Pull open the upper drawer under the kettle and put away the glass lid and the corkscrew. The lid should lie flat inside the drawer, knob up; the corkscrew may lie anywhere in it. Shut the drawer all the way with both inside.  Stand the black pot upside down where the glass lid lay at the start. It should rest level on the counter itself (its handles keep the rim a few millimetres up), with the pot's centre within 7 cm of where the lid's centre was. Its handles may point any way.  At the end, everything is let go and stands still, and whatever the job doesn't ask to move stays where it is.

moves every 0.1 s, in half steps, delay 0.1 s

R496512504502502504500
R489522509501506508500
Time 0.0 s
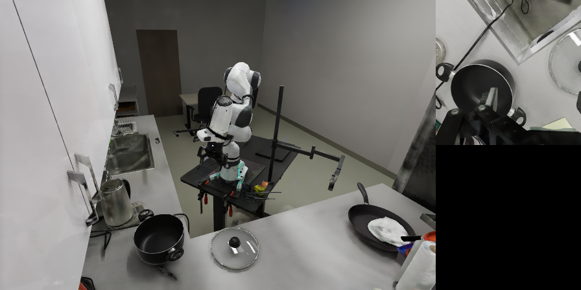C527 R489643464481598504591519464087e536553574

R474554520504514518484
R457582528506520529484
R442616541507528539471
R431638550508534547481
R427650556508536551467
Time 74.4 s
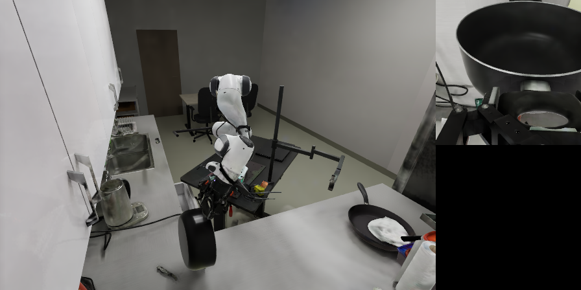C527 R486661411452586482535500406083e516555531

R602556569497502510490
R604562571499502510490
R604572573499502506490
R602578573502502504490
R600588573
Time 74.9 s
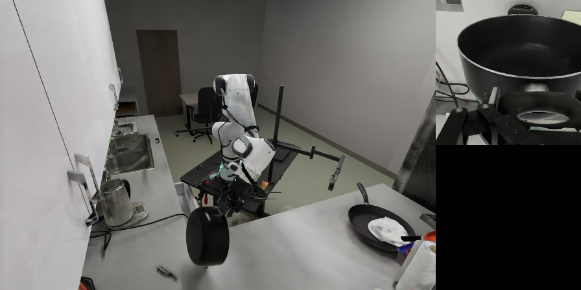C527 R504664417445580478535499407083e521554533

R598594573
R594602570504502496490
R593608568506502497490
R589618566506504497490
R587624564508504497490
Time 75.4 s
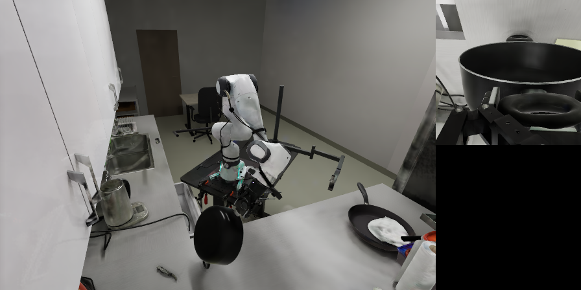C527 R523674424444580477536498407083e524555531

R583630563508504497490
R581634563508502499490
R571636558508502499490
R566638554508504499490
R560640547508504499490
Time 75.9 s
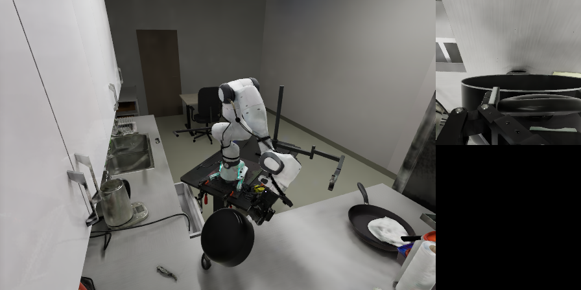C527 R540693431445580476536497407083e527561520

R557642543508504501490
R549640538508504501490
R541636536508504501490
R531630531506504501490
R526624528506504501490
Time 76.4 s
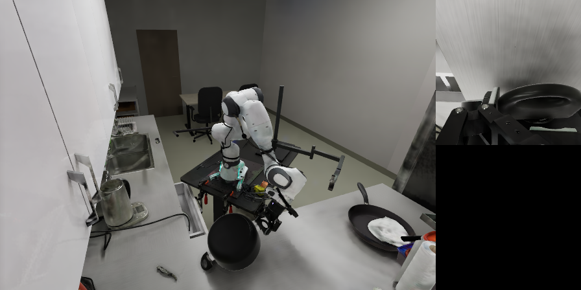C527 R550714436445581477536498407083e531571506

R520612528506502501490
R516600525506502501490
R510584525
R508572523e530542474
R506560523e532532483
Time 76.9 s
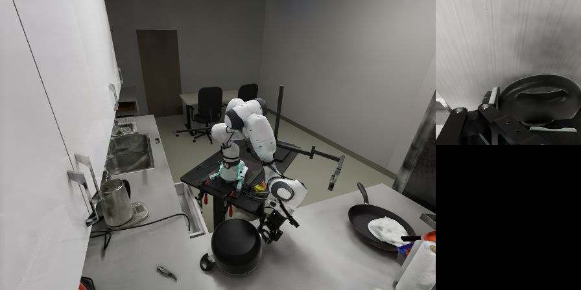C527 R554731437445581478535498406083e534582496

R506552525
R508542527
R506534527506500497490
R506528527506500497490
R506522529506500497490
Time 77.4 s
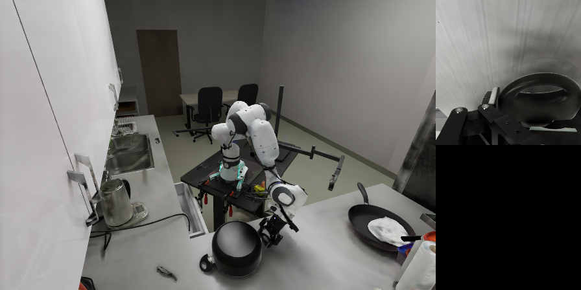C527 R554736436443579478534499406083e538587494

R504520528506500497490
R504518528506500497490
R504516528506500497490
R504516528506500497490
R504512526
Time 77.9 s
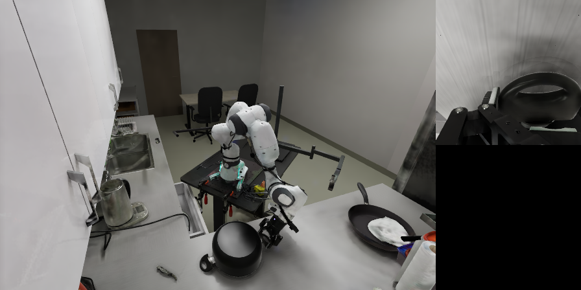C527 R554738437444580479534499406083e538588493

R500506522
R499500516
R497496510
R496494506
R496492502
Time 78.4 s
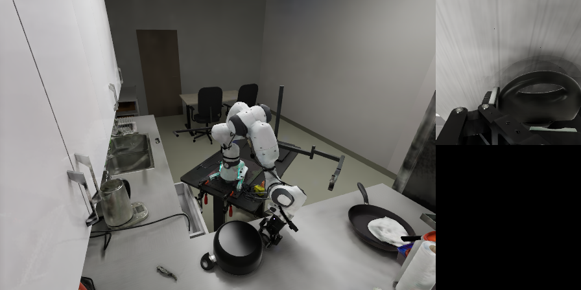C527 R555740440445581480535501406083e539588493

R496492500
R496492500
R496492500
R496492500
R496492498
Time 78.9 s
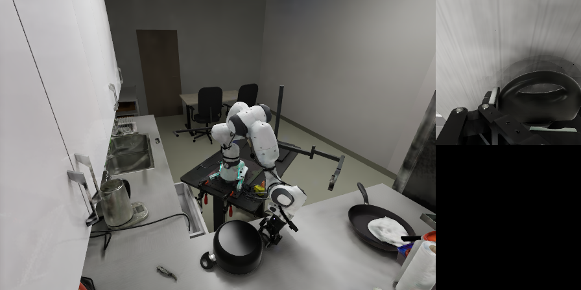C527 R555740440445581481534501406083e539588493

R496494498
R496494498
R496496498
R496498498
hold
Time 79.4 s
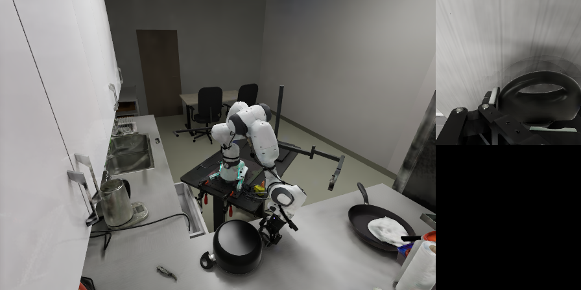C527 R555739440445581481534501406083e538587493

hold
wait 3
R500500498500498500514
R500500498500498500505
R500500498500498500505
hold
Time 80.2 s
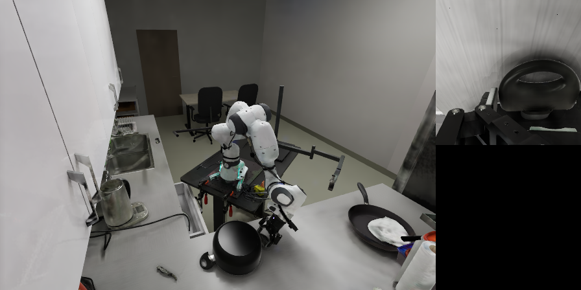C527 R554738440445581481534501406087e538587493

R502508504
R501512506
R501512506
R504512504
R504510500
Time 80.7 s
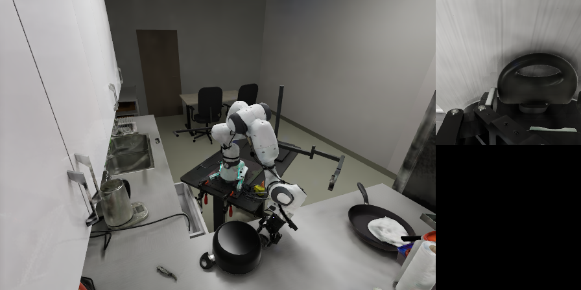C527 R554738440444581480535501406088e538586494

R504510498
R504508498
R504508498
R504506496
R504504496
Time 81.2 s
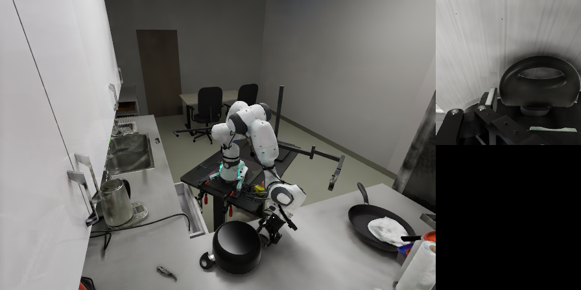C527 R554738440444581480535502406088e538587494

R504504494
R504502494
R504502496
R504502498
hold
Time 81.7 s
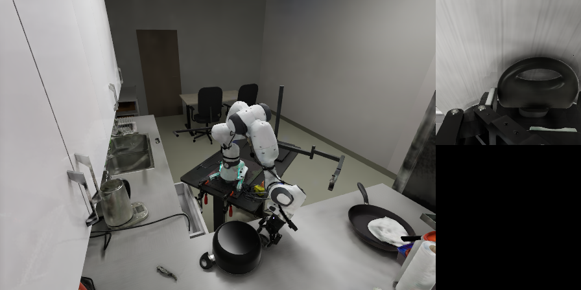C527 R554739440445581480535501406088e538587493

hold
hold
R504492502
R508486503
R517464508
R525444510
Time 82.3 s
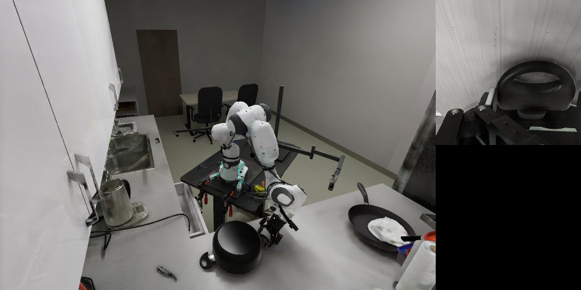C527 R556739440446582480535501406088e538587494

R535416515
R536394521e519428564
R522368524504504496500e501404582
R506350527507506491500
R476334520512508479500
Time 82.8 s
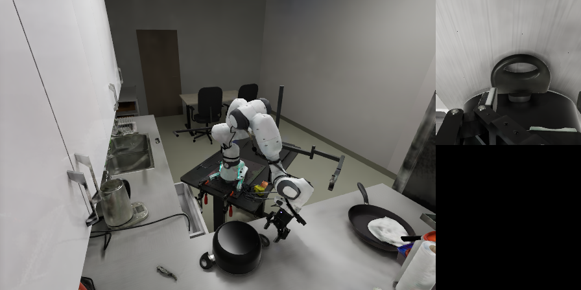C527 R564727439448584481533498405088e538580499

R453326514515512467500
R413348503513516461495
R386372492512518459495
R361414486507520460489
R351444481507522462493
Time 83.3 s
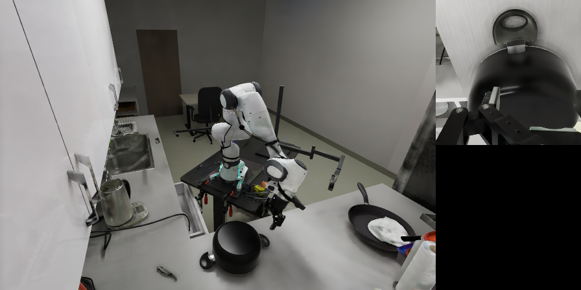C527 R555701435466594491521499402082e527564515

R347466477507524462488
R348478471505524462493
R348488465505524462486
R351494459503524462492
R354502451504524474490
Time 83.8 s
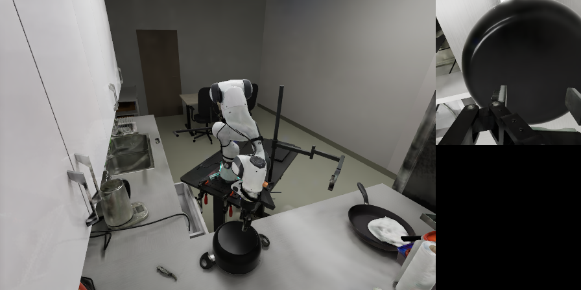C527 R525696427489599498503499400064e515561520

R358512442503524484500
R363526438504524494495
R367538440508524501500
R365546440510524505495
R357550440509524507500
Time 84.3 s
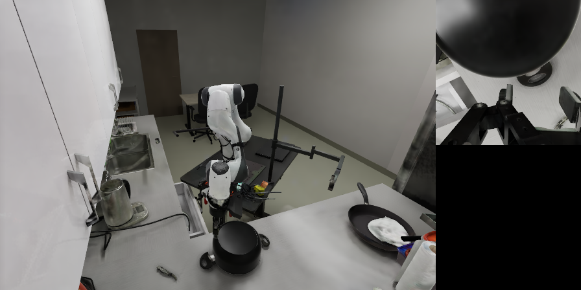C527 R495698417495600499486498401056e504566515

R353552437509526509495
R349554437509526511500e462584423
R347554435509528511495e466594423
R349554433509528513500
R365548434507526513495
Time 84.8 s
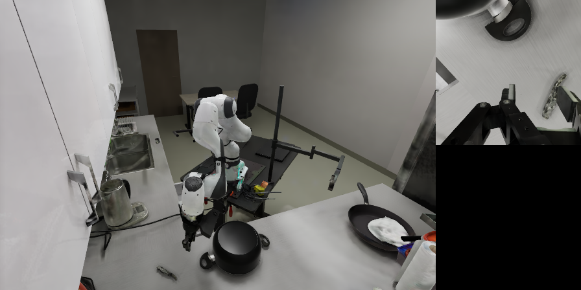C527 R465707407490599502470499405049e495578504

R381544436507524511500
R414532446507518509500
R439522457507514507500
R471510469506508504500
R490500479506504504500
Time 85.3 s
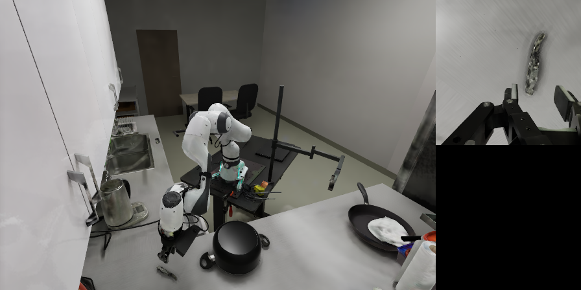C527 R445715400486599505458499409045e489593495

R501494488506502503500
R507490493506502503500
R506490497506502503500
R506492499
R506494499
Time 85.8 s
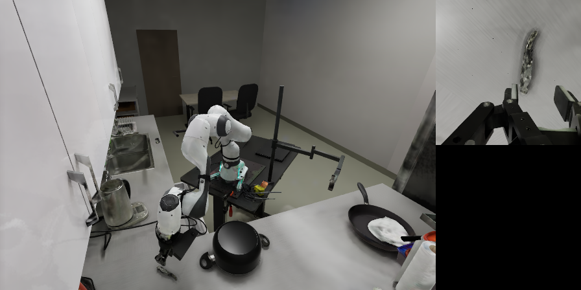C527 R443715398485599506457499410045e489596494

R506498499
hold
hold
hold
hold
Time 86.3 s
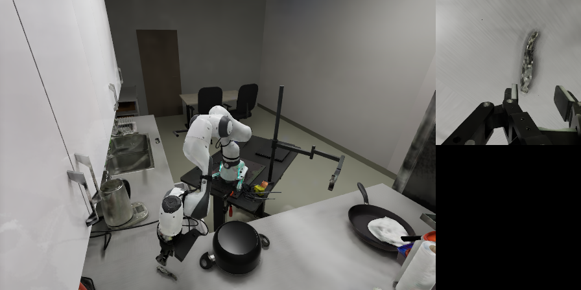C527 R444715397484598508457501410045e491596493

hold
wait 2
R502508498
R504516498
R508542495
R511566491
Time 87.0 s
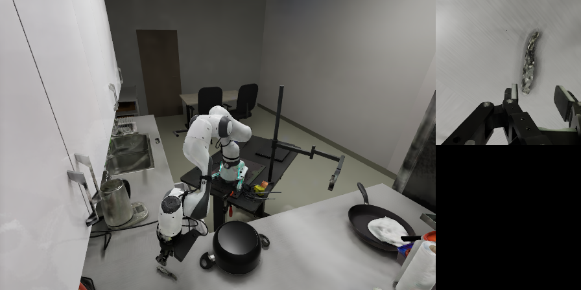C527 R444716398485598509456501410045e490597492

R515590485496502500500
R516606479
R512600479494504501500
R506586480
R500562482
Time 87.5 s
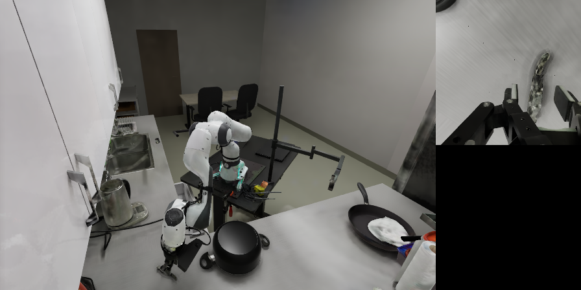C527 R448732398487599509455502411045e490605489

R496546482
R493530483
R493520485
R493512487
R495506488
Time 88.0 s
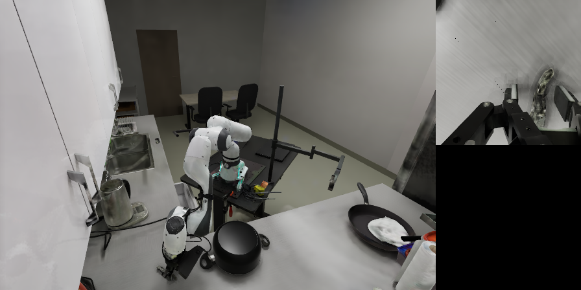C527 R448740397487599509455502411045e489612487

R495502490
R497502490
R497502492
R497502492
R499502494
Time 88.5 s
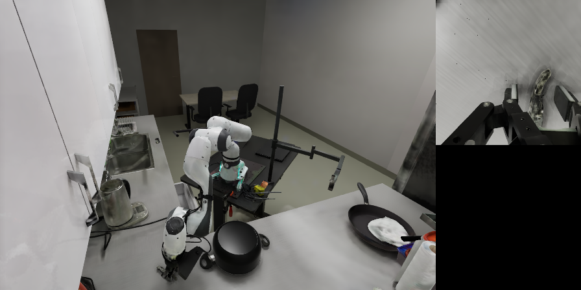C527 R448740396486599508455501411045e489613487

R498502496
hold
hold
hold
hold
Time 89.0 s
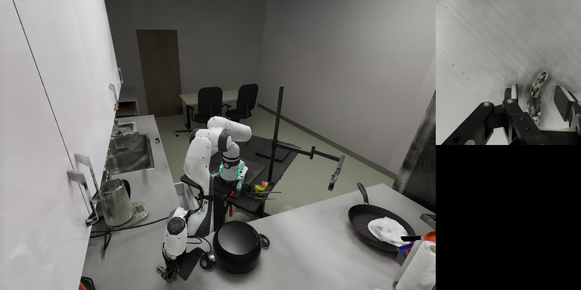C527 R448740395485599507454500411045e490613487

hold
hold
hold
R500500502500500500460
R500500502500500500460
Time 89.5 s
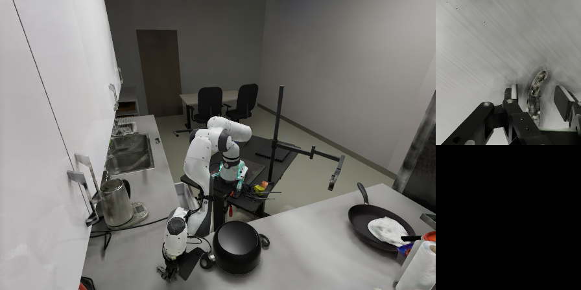C527 R447740395485599507455500411044e490613487

R500500502500500500460
R502502504500500498468
R502504504502500498478
R502504504502500498485
R502504504502500498485
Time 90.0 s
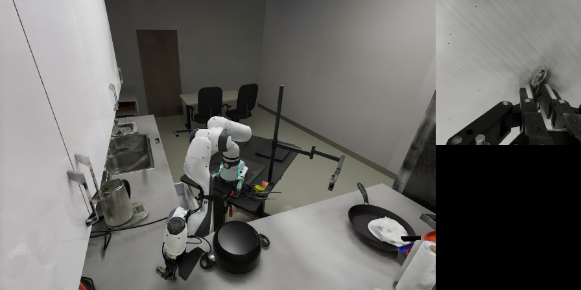C527 R447740395485599507455499411016e490613487

R502504504502500498485
R502504504
R502504504
R502504504
R502504504
R502504504
R502504502
R502504502
R502504502
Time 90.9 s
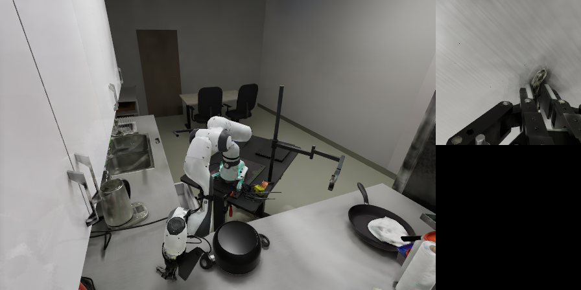C527 R447740395485599508455500411015e490613487

R502504500
R502504500
R502504500
R502504500
R502504500
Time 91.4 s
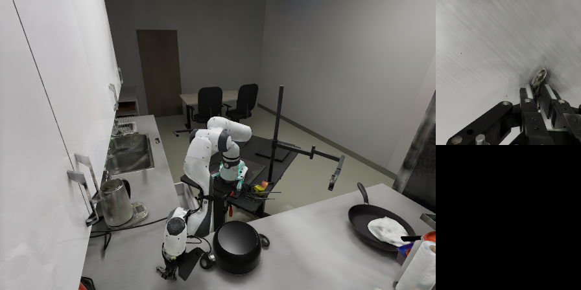C527 R447740395485599508454500411015e490613487

R502504500
R502504500
R502504500
R502504500
R502494500
R502484500
R502454502
R502426502
R509400517498494498490
R515378533496490498490
R533386579497474490490
R548404621497460484490
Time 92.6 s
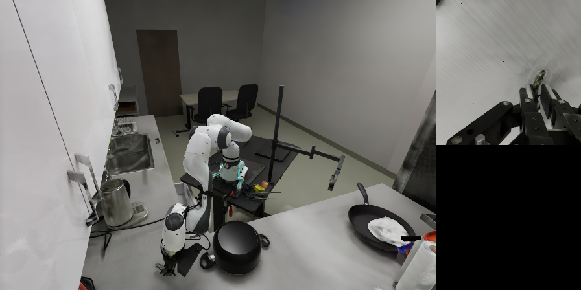C527 R447733396486599508457501410015e489607489

R559426658496450480490
R567442682494446479490
R571450697494444479490
R575450703494442479490
R575450701494442481490
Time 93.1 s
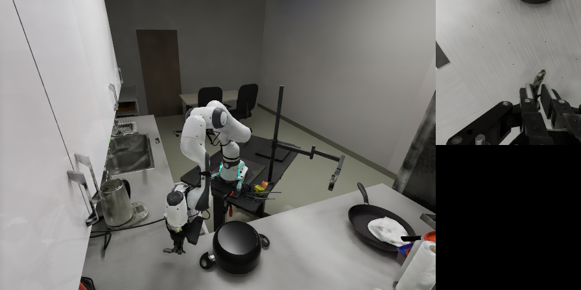C527 R455728420498600506486506401015e484587503

R573448699492442481490
R569452697492444481490
R564458694491444483490
R552470693491454485490
R544482690493464489490
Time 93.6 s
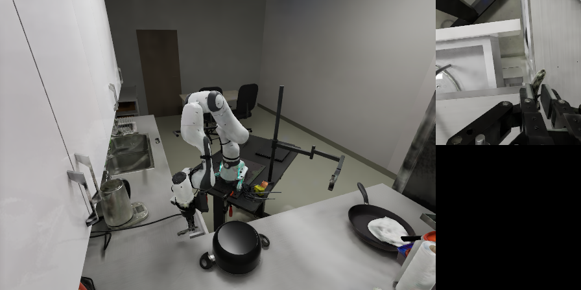C527 R467726453513599507522503403015e481573520

R532502689495478492490e530444573
R522516687496488496490
R511532655498496498490
R499546626
R489560579
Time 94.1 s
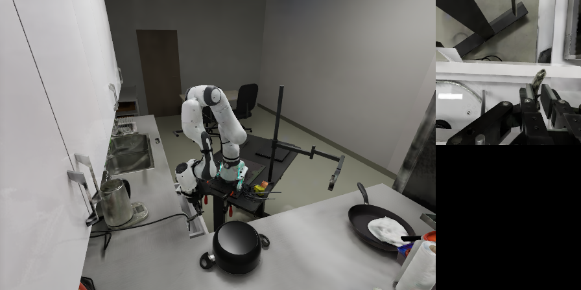C527 R473732484523597508534500406015e478569530

R484576543496498506490
R477582514495498510490
R466580495495496514490
R449570482492498519490
R440560475492498523490
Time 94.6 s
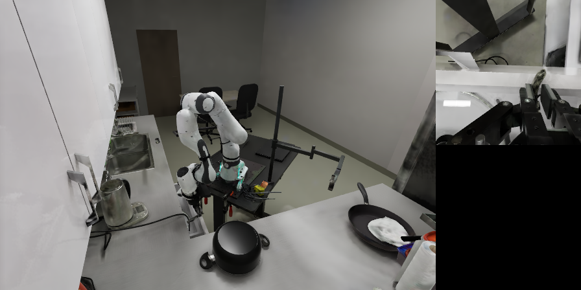C527 R470746492521597507534500406015e471578525

R438554475490500527490
R442554475489502529490
R452556478489502529490
R463562483489502529490
R473566484492502521490
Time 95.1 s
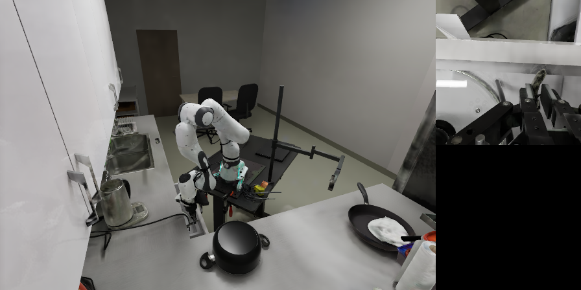C527 R462758490508600503535500406016e470590512

R481568488495502516490
R489568493497502508490
R488560495497504506490
R489546493498504504490
R489532493496504506490
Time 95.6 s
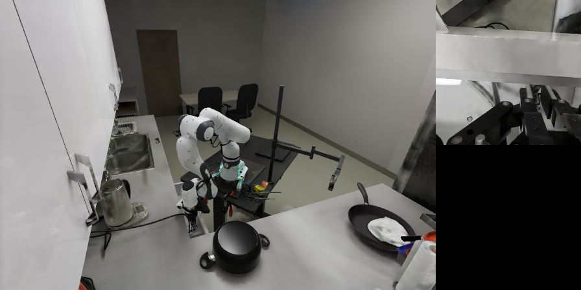C527 R460772489503600502536501407015e470603503

R489522491496504506490
R491518491496504506490
R491518491496504506490
R491516491496504506490
R491512491496504506490
